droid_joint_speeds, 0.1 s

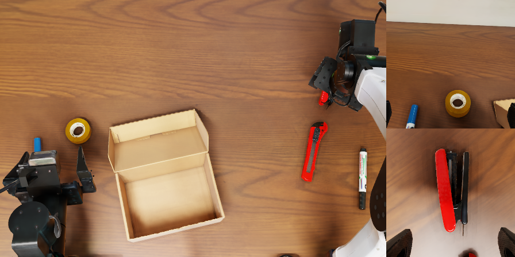R joints -4 107 72 -35 9 27, 413 -306 81, 31 -19 -93, -51 -86 0, 68. L joints 2 1 4 -20 -3 1, 232 275 157, 95 12 -29, 11 -99 -6, 93. Camera 24 36 908, 33 -3 -94, 0 -100 3

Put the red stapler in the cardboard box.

[-0.08, 0.50, 0.09, 0.39, -0.02, -0.09, 0.27, 0.00, 0.00, 0.00, 0.00, 0.00, 0.00, 0.01]
